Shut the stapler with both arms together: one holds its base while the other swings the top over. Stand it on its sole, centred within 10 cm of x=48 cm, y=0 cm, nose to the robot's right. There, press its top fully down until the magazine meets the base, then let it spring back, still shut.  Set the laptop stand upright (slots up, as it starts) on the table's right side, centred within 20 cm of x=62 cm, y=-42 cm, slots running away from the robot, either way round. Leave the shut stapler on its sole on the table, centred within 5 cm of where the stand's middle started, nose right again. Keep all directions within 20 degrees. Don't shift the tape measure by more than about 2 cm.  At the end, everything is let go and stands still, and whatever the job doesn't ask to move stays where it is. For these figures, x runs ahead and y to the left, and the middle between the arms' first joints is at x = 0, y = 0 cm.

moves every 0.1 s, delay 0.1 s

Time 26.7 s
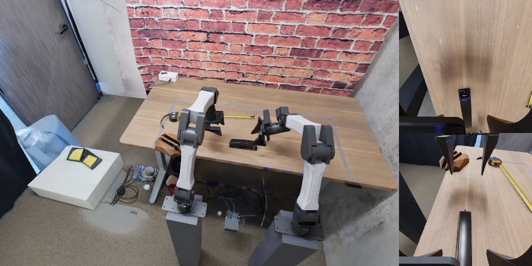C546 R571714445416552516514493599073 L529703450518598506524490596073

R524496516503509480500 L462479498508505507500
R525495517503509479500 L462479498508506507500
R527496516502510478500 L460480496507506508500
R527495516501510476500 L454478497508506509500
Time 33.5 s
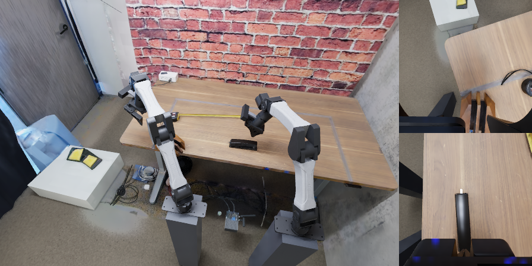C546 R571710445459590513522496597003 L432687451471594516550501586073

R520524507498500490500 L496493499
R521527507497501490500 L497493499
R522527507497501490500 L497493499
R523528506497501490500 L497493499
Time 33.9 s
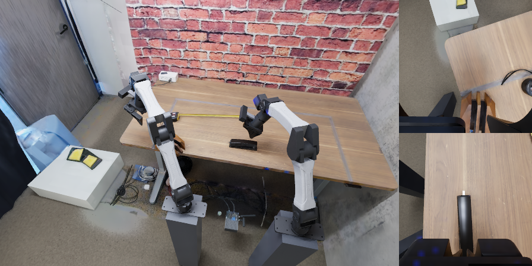C546 R569711445459590512521497598007 L432687451471594516551501586073

R522529506497500490500 L497493499
R523528506497500490500 L497493499
R523530506496501490500 L497493499
R524532506496501490500 L497493499
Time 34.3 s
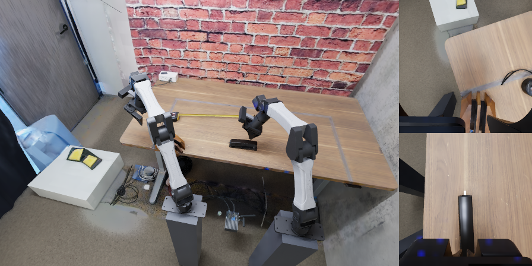C546 R569713444459591510520498598007 L432687451471594516551501586073

R524532505496501490500 L497493499
R524531505496501490500 L498494499
R524529505496501490500 L499495499
R524531505496501490500 L500496499
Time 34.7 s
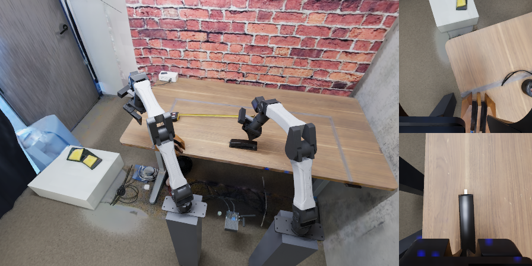C546 R569716444460591508520500598007 L431687451471594517551501586073

R524531505496501490500 L500496500
R524531505496501490500 L500496500
R524531504496501490500 L500496500
R524530504496501490500 L500496499
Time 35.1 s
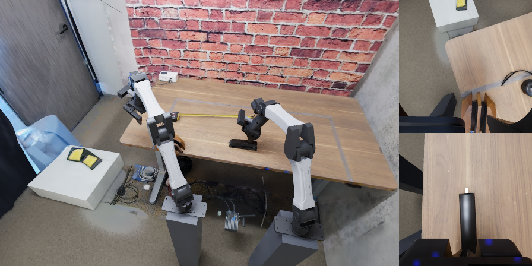C546 R569719444461592506520502598007 L431687451471594517551501586073

R524530504496501490500 L500496499
R525530504496501490500 L500496499
R525531504496501490500 L500496499
R525531504496500490500 L500496499
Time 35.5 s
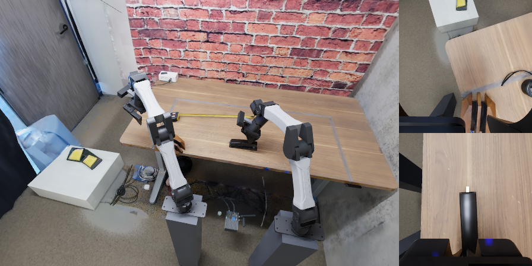C546 R569721444461592504520504598007 L431687451471594517551501586073

R525532503496500490500 L500496499
R525535503495501490500 L500496499
R525538502494501490500 L500497499
R525540502494501490500 L500497499
R525541501493500490500 L501497499
R525538501494500490500 L501497500
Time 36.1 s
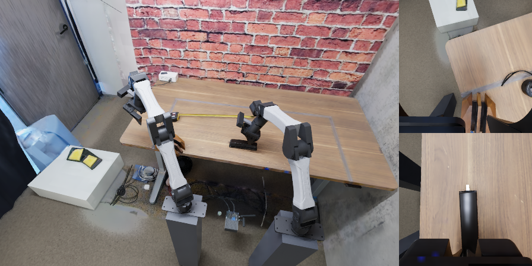C546 R569723443462592502520506598007 L431687451470594517551501586073

R525538501494500490500 L501497500
R525537501494501490500 L501497500
R525539500494501490500 L501497500
R525540500493501490500 L501497500
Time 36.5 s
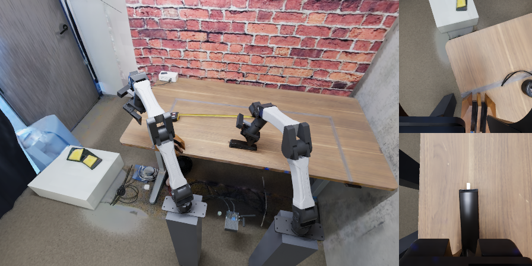C546 R570725443462593501519507598007 L431687451470594517551501586073

R525540499493501490500 L501497500
R525542499493501490500 L501498499
R500500500500500500500 L501498499
L501499499
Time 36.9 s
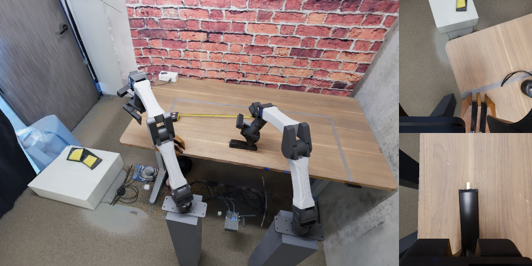C546 R569725443462593500519507598007 L431686451470594517551500586073

R502502500
R507504502 L501499499
R514506504500502496500
R516507505500502496500 L501499499
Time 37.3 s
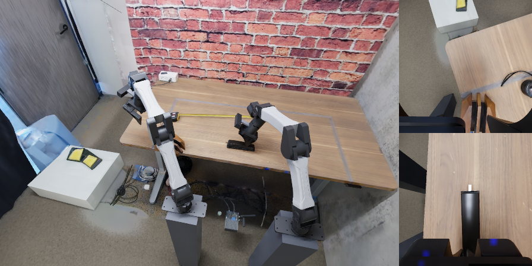C546 R566724442459591499517508598007 L431686451470594517551500586073

R516507505500502495500 L501499499
R516498507503502496500 L501499499
R516490508505502497500
R509475508508502498500
R503464508510503499500
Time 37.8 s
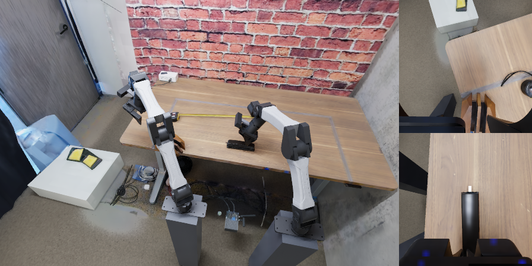C546 R565721442458591501517507598007 L431686451470594517551500586073

R491470508509504501500
R482476509508505502500
R476482511507507504500
R489489511505507501500
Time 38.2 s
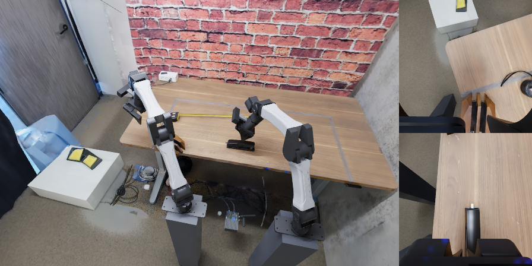C546 R554712441451587507517501599007 L431685451470594518551500586073

R488492512505508502500
R485493515507509503500
R478494514507510505500
R488499507503509502500
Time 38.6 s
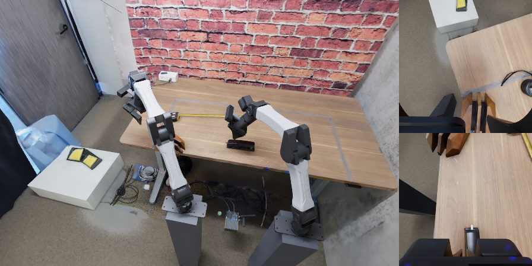C546 R544710443445583514520497598007 L431686451470594517551500586073

R488503505501509503516
R486506509503511504516
R481505511504512505508
R490505507502510502500
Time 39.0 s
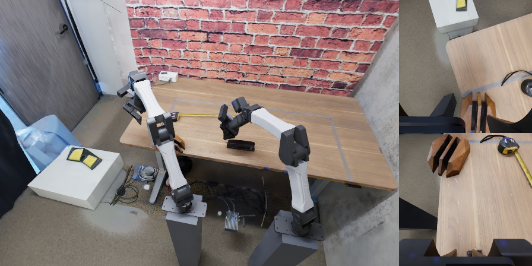C546 R532709443438576519524496597024 L431686451470594517551500586073

R488504507502511503500
R486503512503512504500
R481503513504513506500
R490505512503512503500
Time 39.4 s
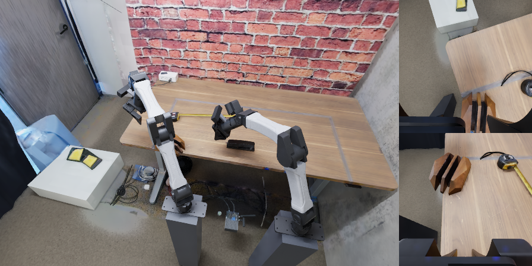C546 R518708442430567524528495596024 L431686451470594517551500586073

R491509511502513502500
R488509516503514503500
R482508519505516505500
R492513517502514501500
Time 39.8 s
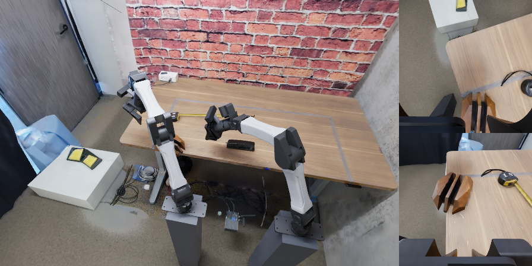C546 R506705441423556529532495595024 L431686451470594517551500586073

R492521516500515500500
R489524521501516501500
R482527524502517503500
R492536521499516499500
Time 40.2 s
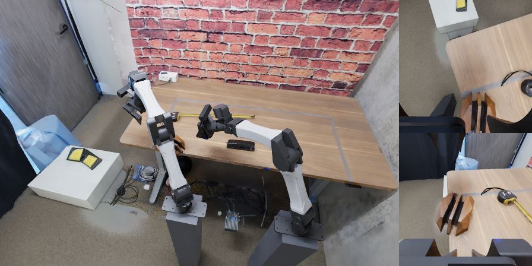C546 R495701440418546535537495593024 L431686451470594517551500586073

R490539521499516498500
R487534526501517500500
R480529529502517502500
R490525528501516500500
